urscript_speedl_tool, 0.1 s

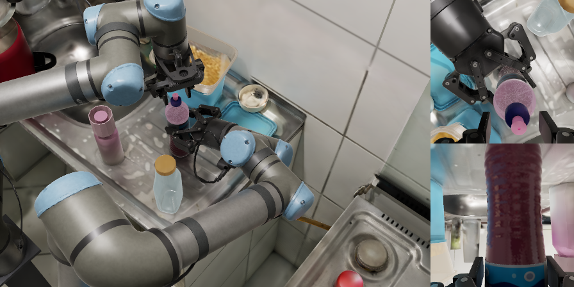R -100 1121 791, -81 29 51, -53 0 -85, 65. L -92 1014 788, 1 100 1, -93 1 -37, 53. Camera 1355, 0 84 54, 100 0 0

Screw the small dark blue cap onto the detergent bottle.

speedl(in_tool([0.004, 0.000, -0.082, -0.01, 0.03, -0.01]), a=5) # right
rq_move(15) # right
speedl(in_tool([-0.032, 0.035, -0.067, 0.10, 0.09, 0.33]), a=5) # left
rq_move(92) # left
